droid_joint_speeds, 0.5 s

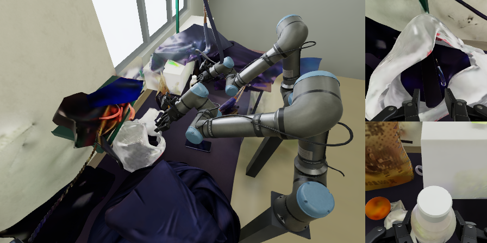R joints -83 -115 -119 10 87 3, 686 -365 123, 74 3 -67, 5 -100 1, 62. L joints -98 -115 -99 -18 115 -16, 723 181 205, 64 34 -70, 34 -93 -14, 41. Camera 408 674 887, 22 -63 -74, -94 -33 0

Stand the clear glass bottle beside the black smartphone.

[0.41, 0.34, -0.32, -0.05, -0.40, 0.17, 0.76, 0.44, 0.69, -0.56, -0.06, -0.65, 0.68, 0.53]
